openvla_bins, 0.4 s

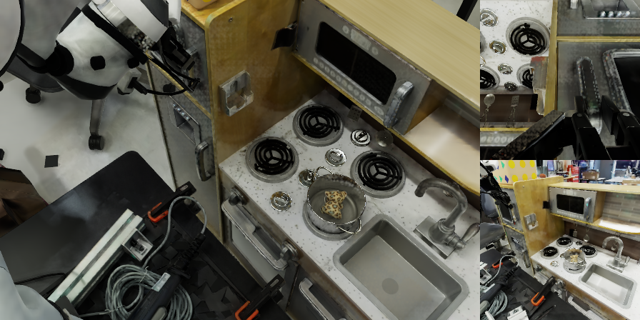R -108 -193 925, 35 22 91, -66 -63 41, 19. Camera 1084, 0 -54 -84

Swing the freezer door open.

96 140 120 132 116 103 0
